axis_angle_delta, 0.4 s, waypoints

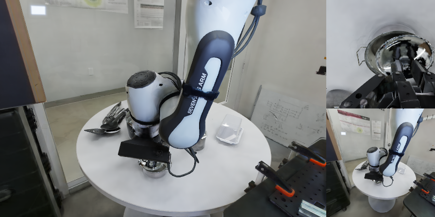R 482 290 65, 23 -20 -95, 70 71 2, 17. Camera 37 552 518, 74 -51 -45, -56 -83 3

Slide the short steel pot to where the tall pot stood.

position: -0.8 -0.9 1.3; rotation: -0.57 0.76 -0.32 1.2; gripper: 0.0
